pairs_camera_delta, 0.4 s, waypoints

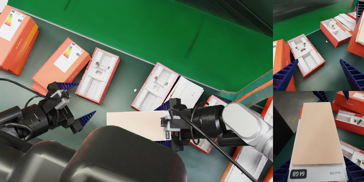R 60 110 1053, -80 14 59, -3 -98 19, 91. L -162 23 1066, 73 -36 58, 53 83 -16, 102. Camera 1175, 0 -19 -98

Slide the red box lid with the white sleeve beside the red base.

R: position x=-12 y=-11 z=+4 rotation rx=+0.0 ry=+0.0 rz=-0.1 grip=-11 | L: position x=-6 y=+4 z=-9 rotation rx=-2.6 ry=-0.7 rz=+16.8 grip=+1
